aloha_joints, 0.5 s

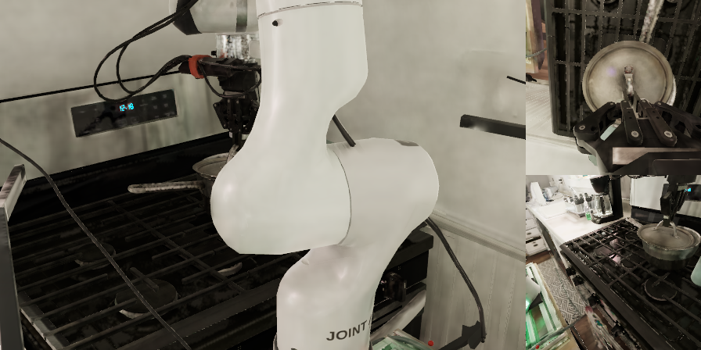R joints -20 16 -10 -107 4 114 53, 511 -277 214, -12 9 -99, 99 11 -11, 13. Camera -437 456 623, 71 -60 -37, -64 -77 -1
[-0.342, 0.279, -0.179, -1.866, 0.073, 1.991, 0.918, 0.15]

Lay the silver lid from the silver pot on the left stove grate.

[-0.324, 0.185, -0.177, -1.887, 0.050, 1.939, 0.938, 0.00]
